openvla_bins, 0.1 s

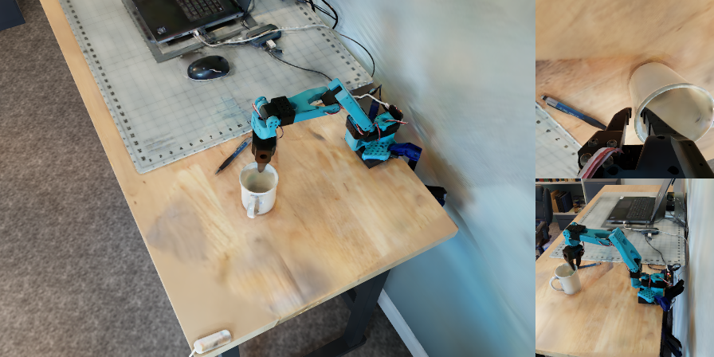R -14 -36 1165, -9 59 80, -3 80 -60, 6. Camera 1024, 0 -57 -82

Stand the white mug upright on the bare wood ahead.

128 129 129 127 127 129 0
